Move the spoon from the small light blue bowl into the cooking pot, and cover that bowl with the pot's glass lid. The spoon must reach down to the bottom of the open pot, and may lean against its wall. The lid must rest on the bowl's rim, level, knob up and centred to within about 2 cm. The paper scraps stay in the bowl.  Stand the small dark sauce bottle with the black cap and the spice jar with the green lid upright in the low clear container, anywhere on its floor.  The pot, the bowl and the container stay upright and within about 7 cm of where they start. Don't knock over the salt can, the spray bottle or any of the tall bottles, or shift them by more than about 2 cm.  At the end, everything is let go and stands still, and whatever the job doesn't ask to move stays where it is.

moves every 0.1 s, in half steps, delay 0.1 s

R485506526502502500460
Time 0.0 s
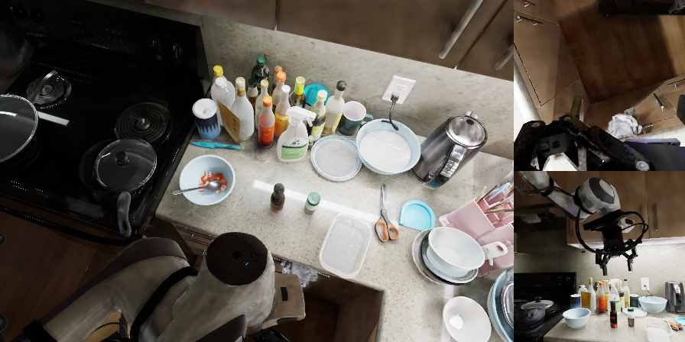C564 R499682249503597478422517561089e403608190

R470512550502504500460
R467512555502504500460
R461516568504506499470
R459518574506506499481
R455518583506508499491
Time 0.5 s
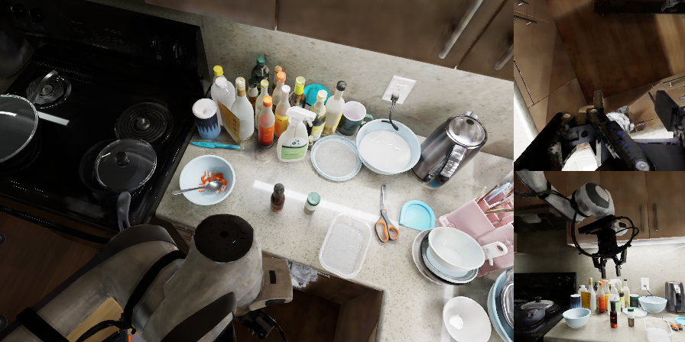C564 R494683257503597478423516562049e403608191

R466514565506508499500
R467516567506508499500
R465516573508510499500
R459516584508510499500
R465514569506508499500
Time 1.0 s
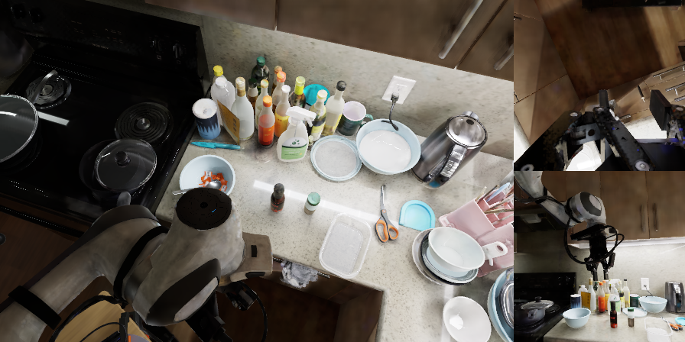C564 R485687270502598480425515565045e405607193

R463512573506508499500
R464512577508510501500
R459512588508512501500
R469508573506510501500
R468510577506510499500
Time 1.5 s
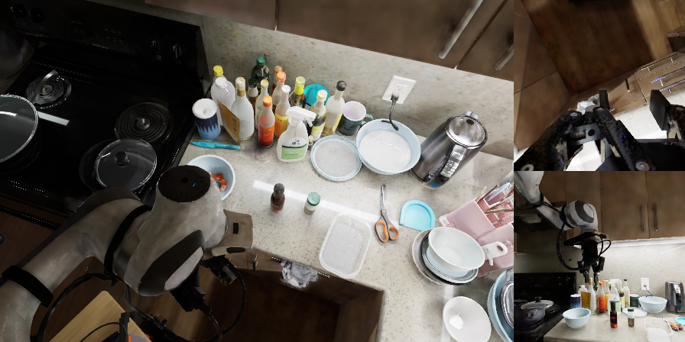C564 R478690281502599483428513568045e406607196

R464512581508510501500
R458514590508512501500
R466510575506510501500
R466510577506510501500
R464510581508510501500
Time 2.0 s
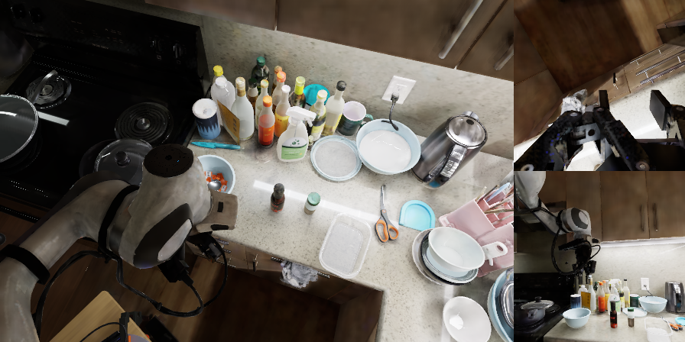C564 R471693294501599486431511571045e409606201

R458512590508512501500
R466510575508510501500
R464512577506510501500
R462514582508512501500
R456514591508512501500
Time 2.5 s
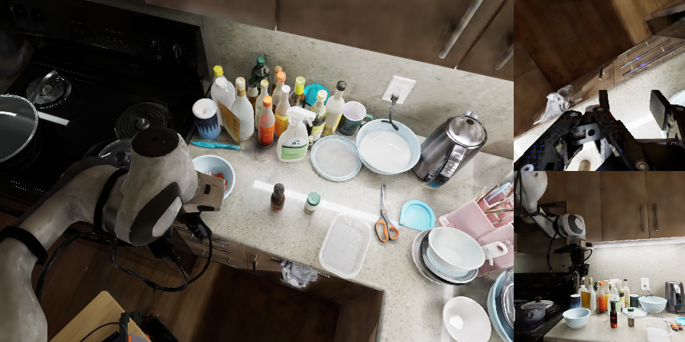C564 R464695306501599489434509575045e411606206

R464512575506510501500
R462514578506510503500
R460514582506510503500
R456516591508512503500
R464514577506510503500
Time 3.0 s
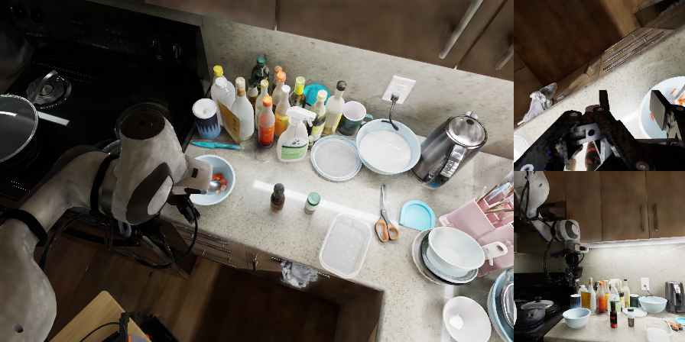C564 R456699320501600493438507578045e415606213

R462518578506510503500
R460520582506510503500
R458524590506510501500
R466518575506508501500
R468524575504508501500
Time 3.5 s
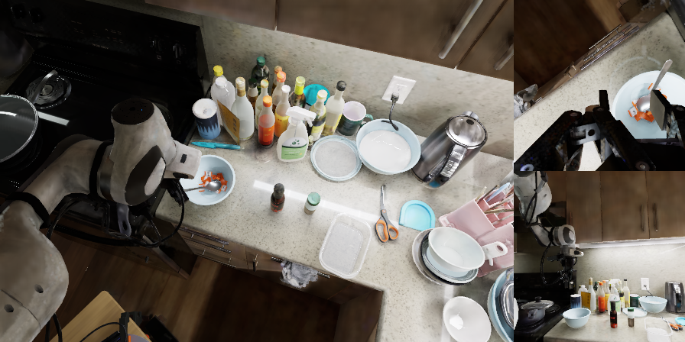C564 R448703331500600496441503581045e418608220

R470530577504508499500
R467538583504508497500
R473532570504508497500
R474538566504506497500
R482538559504506497500
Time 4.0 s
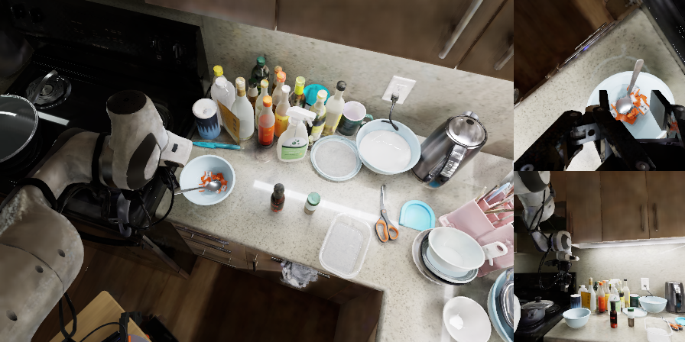C564 R441710343499600498445501583045e422610230

R483538555504506497500
R485536550504506497500
R489524540
R494520531
R497518525
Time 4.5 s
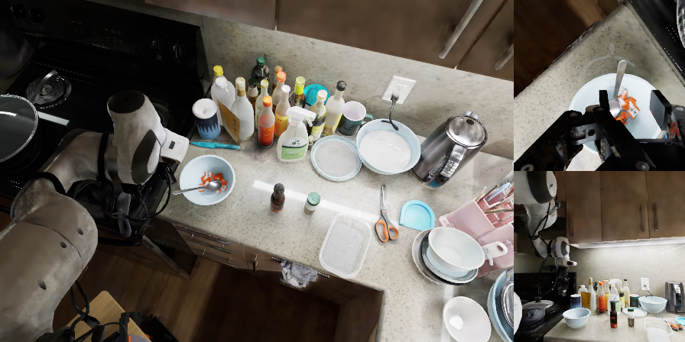C564 R438717349499600499446500584045e425613236

R499518522
R499518520
R499518520
R499516520
R498516518
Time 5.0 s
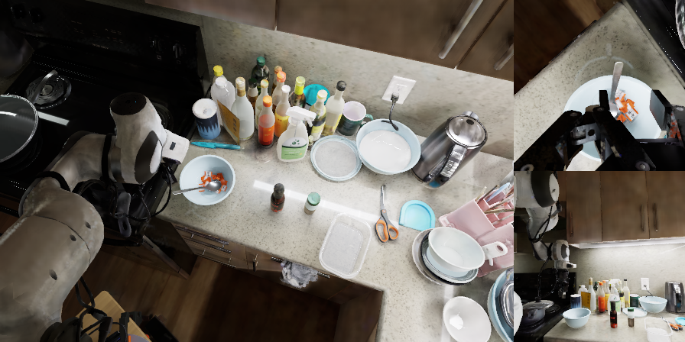C564 R437720351499600499447500584045e426614238

R498512518
R500506516
R502502514
R502498514
R502498514
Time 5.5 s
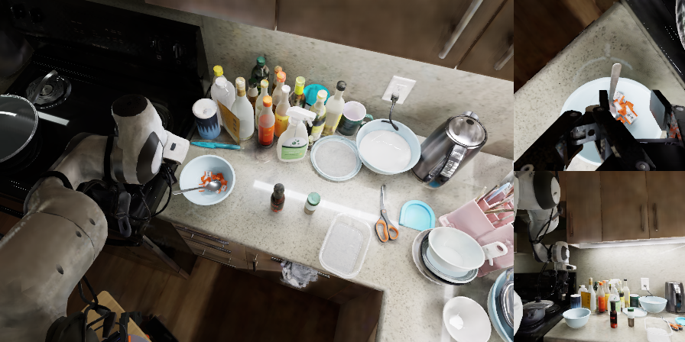C564 R437722352499600499447500585045e427615239

R501498510
R501500508
hold
hold
hold
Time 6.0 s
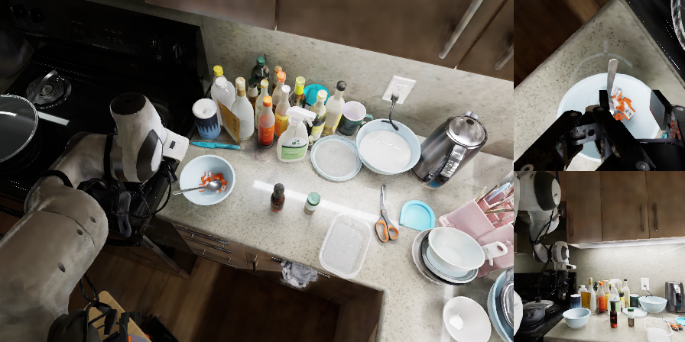C564 R437722353500600500447500585045e427615240

hold
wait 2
R499528492
R498556488500502500500
R498584484500504500500
R498596482498506500500
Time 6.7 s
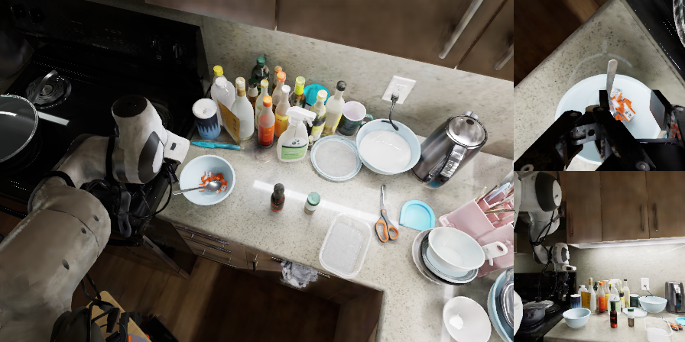C564 R437725353500600501448500585045e427616241

R498588482498506500500
R500574486
R503558490
R505546489500504500500
R507536489
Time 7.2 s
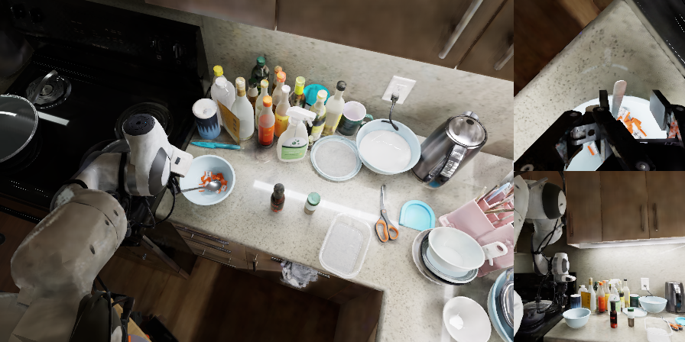C564 R436741352499600500450500587045e430619247

R507526489
R507522491
R507520491
R505520489
R505522489
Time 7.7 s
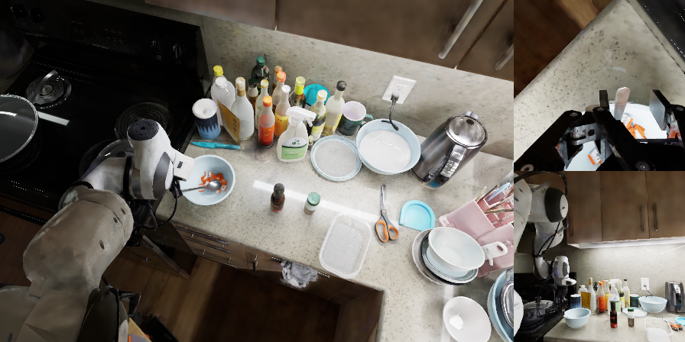C564 R436745352499600500451500587045e431621248

R507524489
R507518489
R507512489
R507506489
R507504489
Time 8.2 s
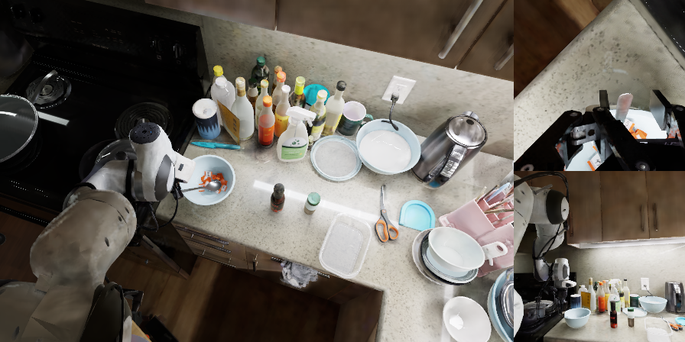C564 R436748352499600500451500587045e432622250

R505502491
R503500492
R501496494
R501494496
R501494496
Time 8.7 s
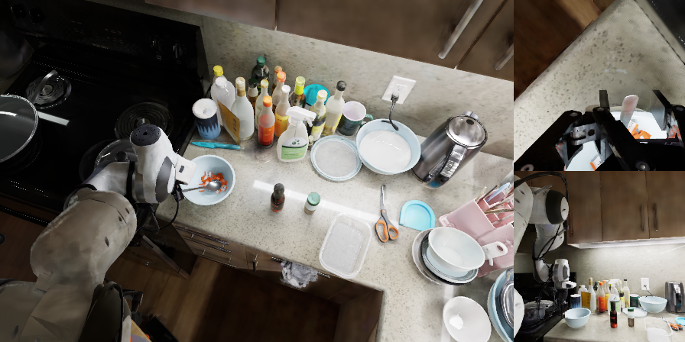C564 R436749352499600500451500587045e431622250

R501494496
R501496496
hold
hold
hold
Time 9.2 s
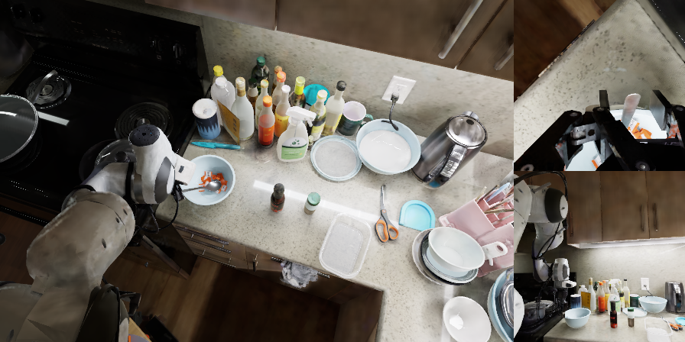C564 R437748351500600500451500587045e431621249

hold
hold
R498502502500500500460
R498502502500500500460
R498502502500500500460
R498502502500500500469
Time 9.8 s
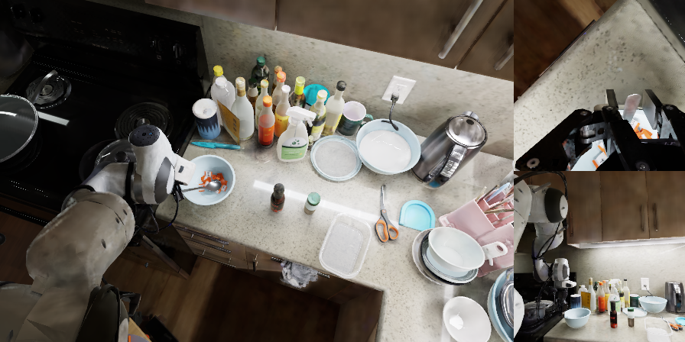C564 R437748351500600500451500587026e431621249

R498502502500500500479
R500502502500500500489
R500502502500500500489
R500502502500500500489
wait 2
R500478502
R500454502
R492414501
R483378496
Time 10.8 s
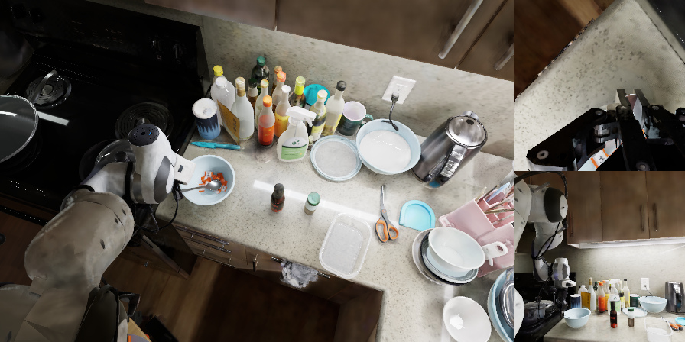C564 R437747352500600501451500587011e430620248

R456354488495502507490
R431344481494506513490
R406352474492508519490
R391364472491510523490
R381378471488512528490
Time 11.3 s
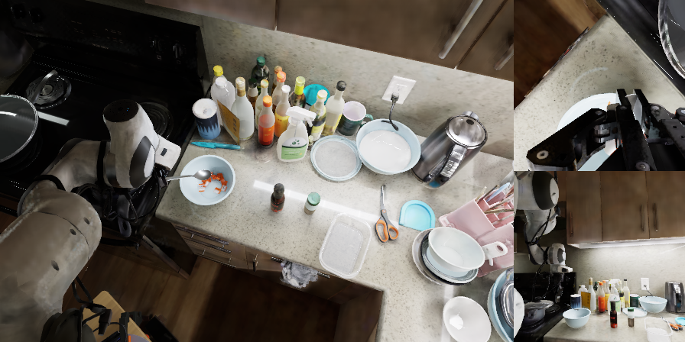C564 R428723351497600500454498589011e425614239

R375388472488512530490
R370392475486514532490
R368396477486516534490
R362398480486516534490
R361400484486516534490
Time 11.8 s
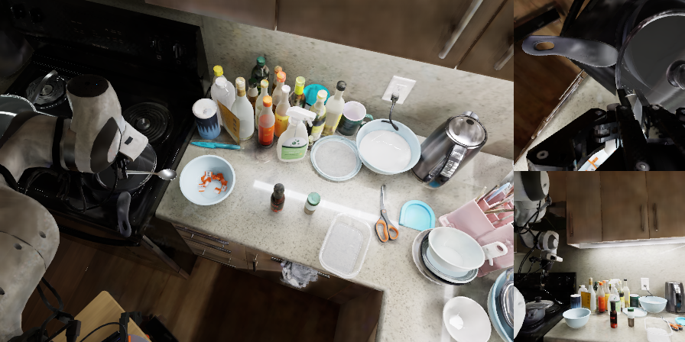C564 R406703348480598496464496593011e420611233

R372414491486514532490
R384428495488512530490
R393438500490510528490
R421454500491506521490
R420462509491506521490
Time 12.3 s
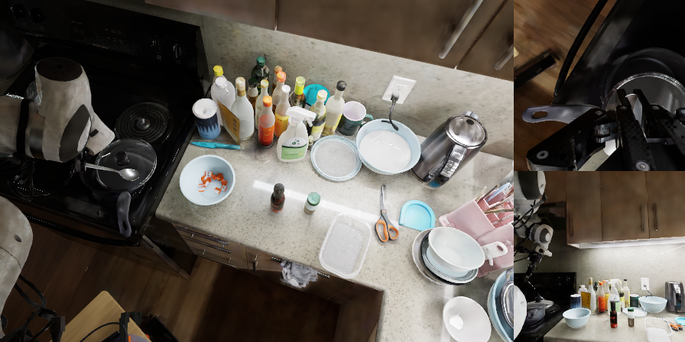C564 R385691347465594494474496596011e417611232

R414468518489506524490
R400470525489506526490
R416474523491504521490
R415478531491504521490
R412480540491506523490
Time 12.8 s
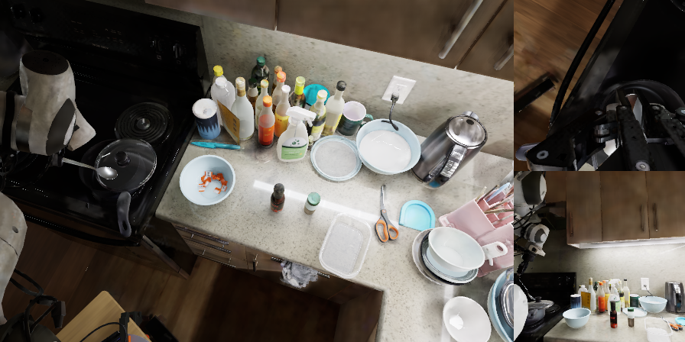C564 R370687350457590493479497598011e417613236

R404482549491506525490
R419484543493504521490
R422488551495504521490
R426490552494506519490
R430490552496506519490
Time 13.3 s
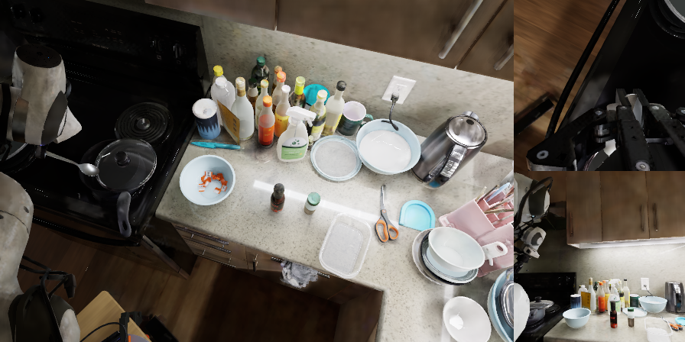C564 R359688355450586491482500598011e417616243

R436490549496504519490
R452488537498502514490
R460486534498502514490
R466486531500502512490
R465484529499502510490
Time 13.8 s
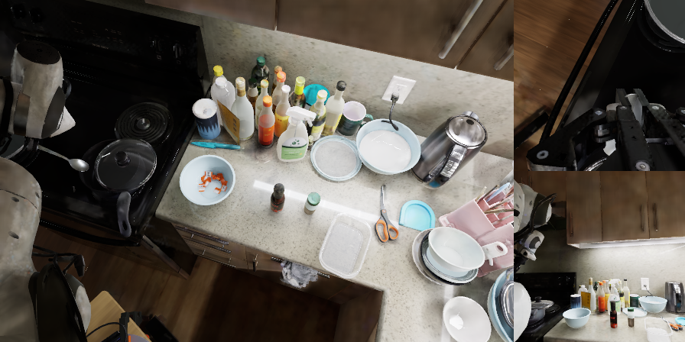C564 R351689361446584491485500599011e417620250

R467486527499502510490
R467486525499500510490
R471488524499500508490
R473490526499500508490
R477490523499500508490
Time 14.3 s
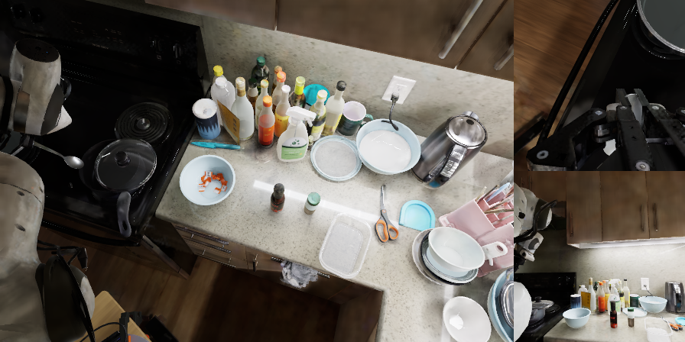C564 R347689363444583491486500599011e417622253

R483490520501500506490
R486488516
R490486513
R491486511
R491486511
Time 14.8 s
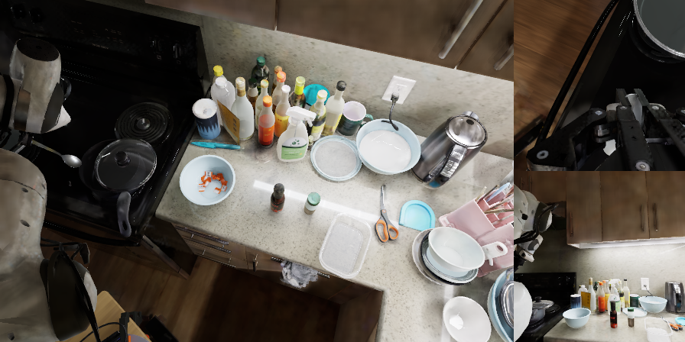C564 R346689365443582491486500599011e416624255

R491488511
R493490509
R495494505
hold
hold
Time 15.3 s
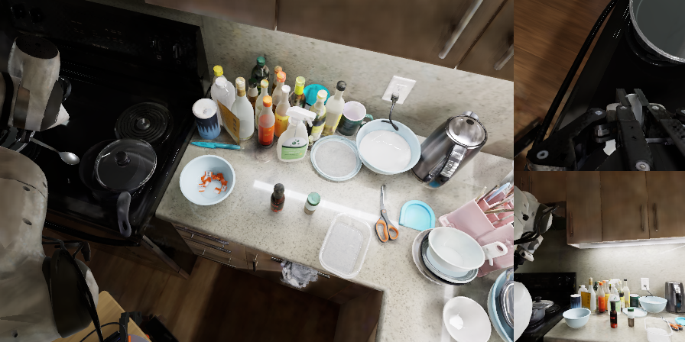C564 R345688366442581492486499599011e417624255

hold
R504500497
R503500496
R503500496
R503500496
R501500496
R501500496
R501500496
R501500496
R501500496
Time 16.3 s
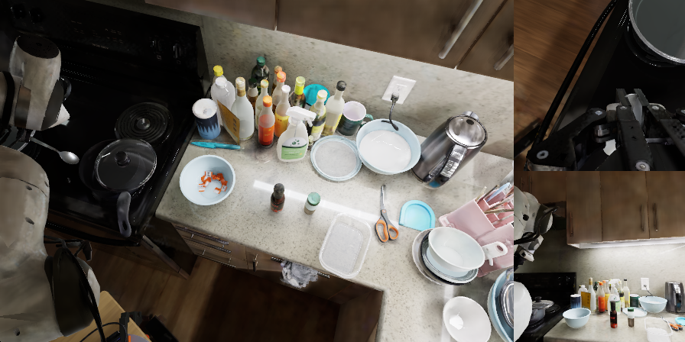C564 R345688366442581492486500599011e417625256

hold
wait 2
R500520498499500494490
R498540498500500488490
R500568498502500482490
R498590500505500475490
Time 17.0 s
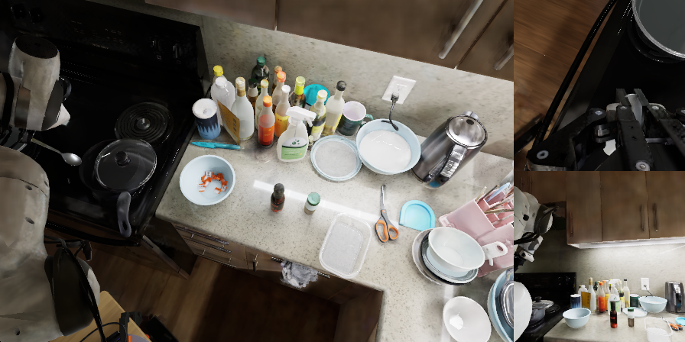C564 R346691365446584491485501599011e416625256

R497576506506502481490
R499582510507504479490
R508586513509504477490
R510574515509504479490
R512578515509502479490
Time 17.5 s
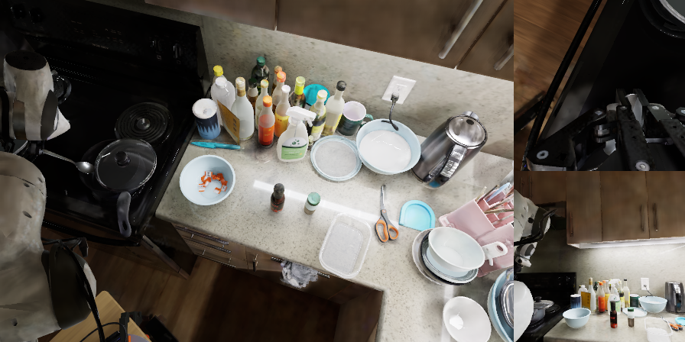C564 R346705365457590491485502599011e414626258

R516576514509502479490
R514564514508502483490
R514560512508502485490
R512552513508502485490
R512546513508502487490
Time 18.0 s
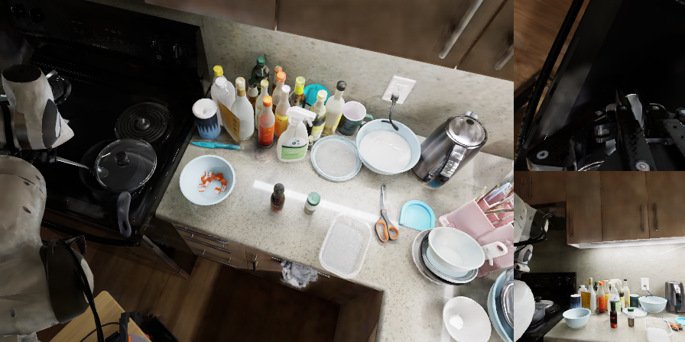C564 R350716365468595493485503599011e412628259

R508540511507502489490
R504528512507502493490
R504524512507502493490
R504524512507502495490
R504526512507500493490
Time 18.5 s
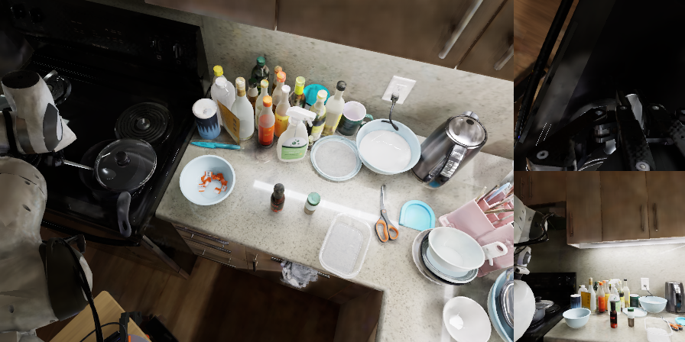C564 R352722366474596494485503599011e411629260

R503528510507500493490
R503528510507500493490
R501524510505502495490
R499518510506502497490
R497514510506500499490
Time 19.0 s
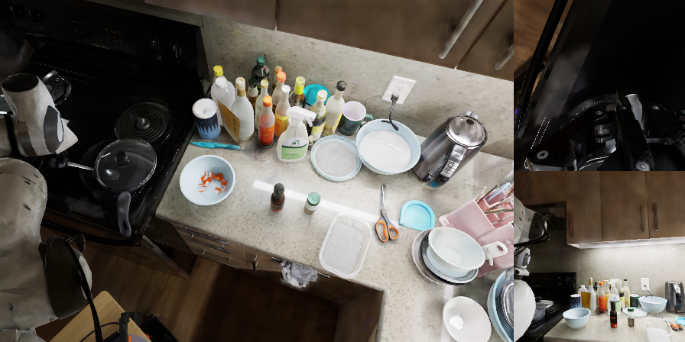C564 R353725366477597494485503599011e410630261

R497510510506500499490
R497508510506500499490
R497508510506500499490
R495508511506500499490
R495508507
R496506503
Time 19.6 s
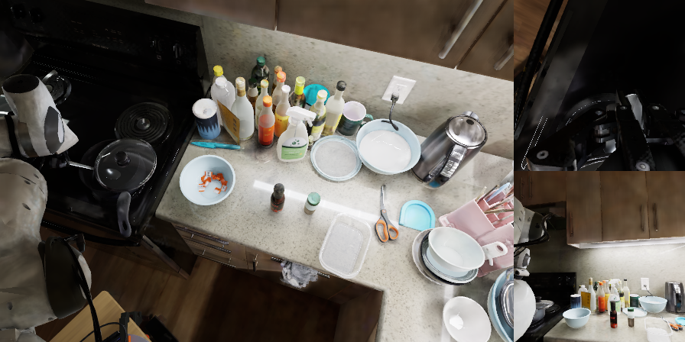C564 R353726367478597496486501599011e410630261

R498506500
R502504500
hold
hold
hold
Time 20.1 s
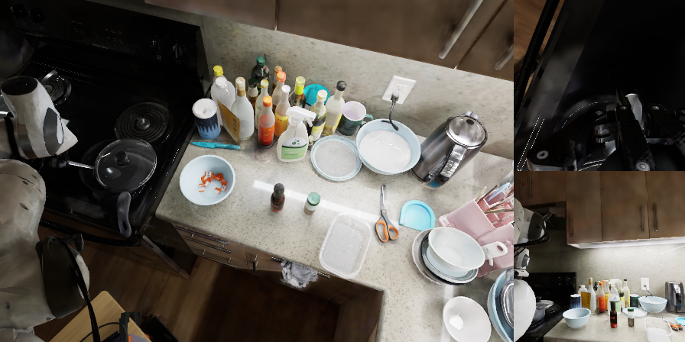C564 R353726367478597497486500599011e409630261

hold
hold
R500500498500500500529
R500498498500500500529
R500498498500500500528
R500496500500500500519
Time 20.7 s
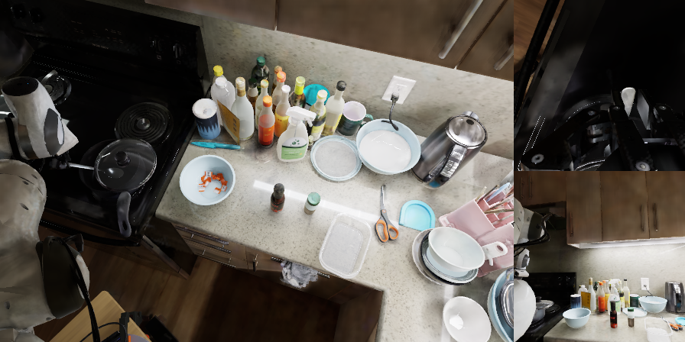C564 R353727367478597496486501599026e409630261

R498494502502500500509
R498494502
R500494500
R500494498
R500494498
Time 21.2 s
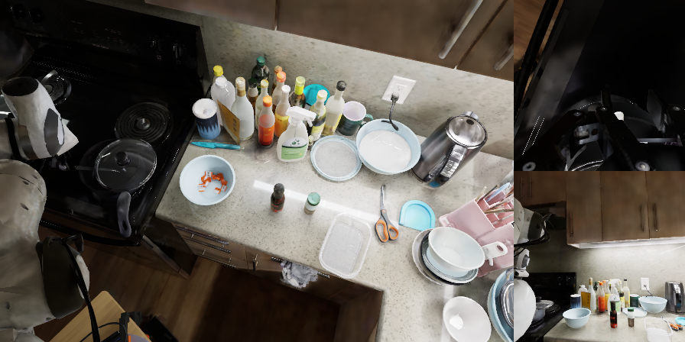C564 R353727367478597497486500599040e409630261

R500496498
hold
hold
hold
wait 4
R504478499500500500525
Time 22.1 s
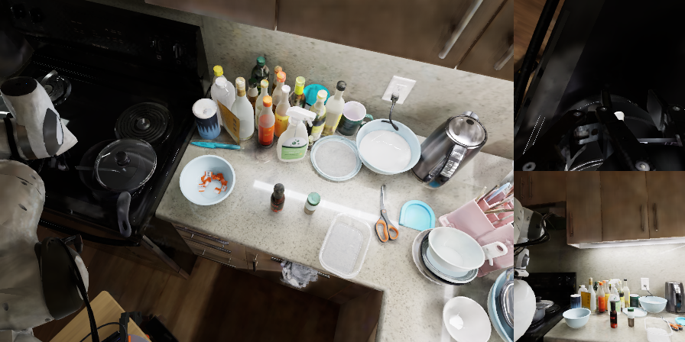C564 R353726367478598497486500599040e409629260

R506456501500500500525
R534438501499496496522
R564428499499492494512
R589438502498488488500
R603454504500484486500
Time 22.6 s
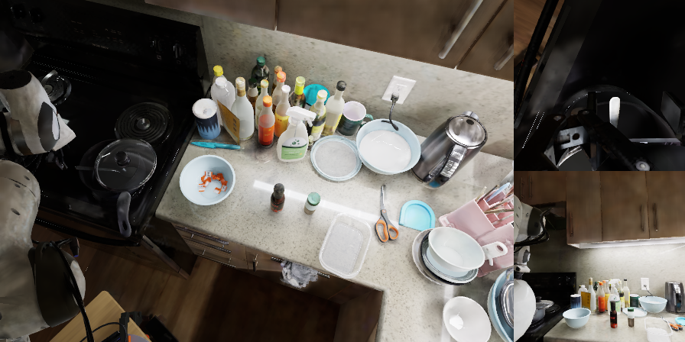C564 R357718367480598499484498599065e410627258

R597470503500484484500
R595484503500482484500
R595492501500480482500
R591496500500482484500
R585498499498484486500
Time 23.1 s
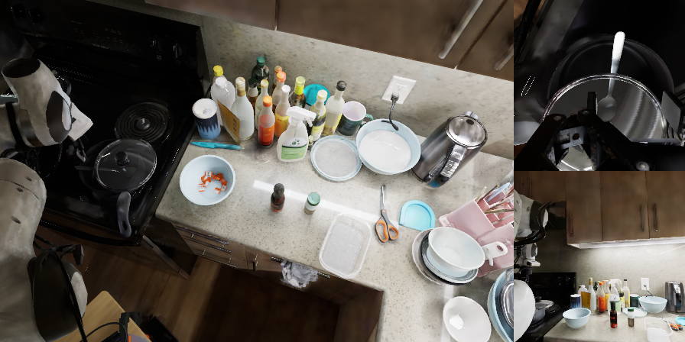C564 R377713370491600501474497597065e413624255

R576500496498486488500
R566500493496488488500
R556500493497490490500
R545500492497492492500
R537498493497492494500
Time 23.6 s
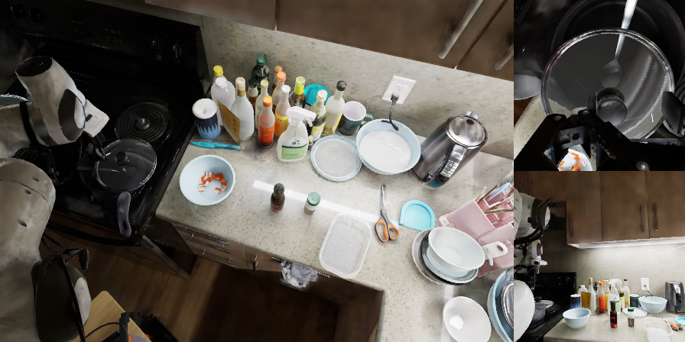C564 R389713370498600501468498595065e415623254

R531498492497494496500
R529498494496494499500
R527500494
R527500494496496499500
R526502495
